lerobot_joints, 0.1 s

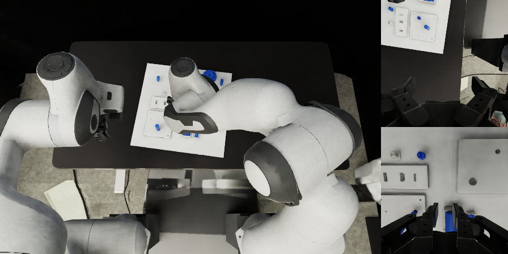R joints 8 20 22 -130 -13 148 4, 461 31 92, 1 0 -100, -15 -99 -1, 23. L joints 1 -42 0 -153 0 112 45, 329 255 327, 0 -1 -100, -100 -2 0, 85. Camera 62 6 1108, 31 0 -95, 0 -100 0
{"right_j1.pos": 8.3, "right_j2.pos": 19.6, "right_j3.pos": 21.9, "right_j4.pos": -129.7, "right_j5.pos": -13.1, "right_j6.pos": 147.7, "right_j7.pos": 4.3, "right_grip.pos": 28, "left_j1.pos": 0.6, "left_j2.pos": -41.6, "left_j3.pos": 0.3, "left_j4.pos": -152.8, "left_j5.pos": -0.3, "left_j6.pos": 111.5, "left_j7.pos": 45.4, "left_grip.pos": 100}

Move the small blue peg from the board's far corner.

{"right_j1.pos": 9.6, "right_j2.pos": 23.9, "right_j3.pos": 21.2, "right_j4.pos": -122.1, "right_j5.pos": -13.9, "right_j6.pos": 143.8, "right_j7.pos": 4.8, "right_grip.pos": 28, "left_j1.pos": 0.6, "left_j2.pos": -41.6, "left_j3.pos": 0.3, "left_j4.pos": -152.8, "left_j5.pos": -0.3, "left_j6.pos": 111.5, "left_j7.pos": 45.4, "left_grip.pos": 100}
